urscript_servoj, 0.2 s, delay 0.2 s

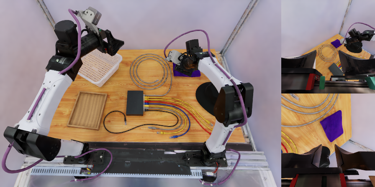R joints 11 108 91 -39 0 -59, 473 -242 143, 54 11 -83, 80 -37 48, 48. L joints -13 80 87 -11 29 -1, 404 131 420, 74 -67 -7, -66 -75 6, 84. Camera -113 8 855, 50 2 -86, 2 -100 -1
servoj([0.1990, 1.8848, 1.5846, -0.6749, 0.0022, -1.0245]) # right
rq_move(112) # right
servoj([-0.2186, 1.3978, 1.5203, -0.1942, 0.5131, -0.0175]) # left
rq_move(2) # left

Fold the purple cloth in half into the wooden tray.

servoj([0.2002, 2.0261, 1.5669, -0.5599, 0.1341, -1.3668]) # right
rq_move(136) # right
